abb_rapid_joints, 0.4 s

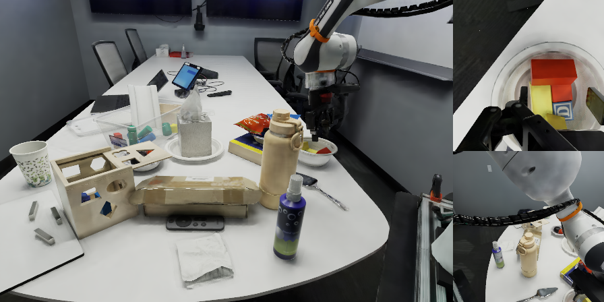R joints -26 24 -12 -120 3 130 -26, 399 -323 95, -23 11 -97, 25 97 5, 67. Camera 189 568 450, 50 -75 -44, -82 -57 3
MoveAbsJ [-26.0,23.8,-12.0,-120.1,3.1,129.6,-26.1], vmax, fine, tool0;
g_MoveTo 66.9;

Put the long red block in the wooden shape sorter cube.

MoveAbsJ [-25.7,23.8,-11.9,-123.1,3.1,133.5,-25.7], vmax, fine, tool0;
g_MoveTo 66.7;
